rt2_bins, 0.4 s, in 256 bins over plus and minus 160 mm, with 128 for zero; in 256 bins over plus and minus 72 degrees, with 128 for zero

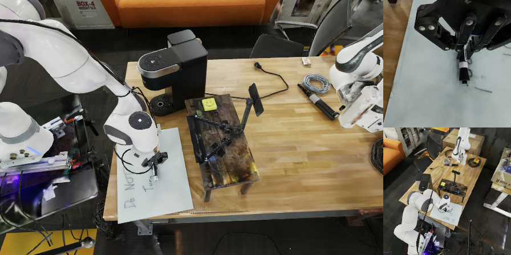R 433 -276 25, -1 -1 -100, -98 19 1, 16. Camera 423 -711 952, 22 50 -84, 92 -40 0

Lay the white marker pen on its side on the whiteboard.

0 128 128 128 128 128 128 166
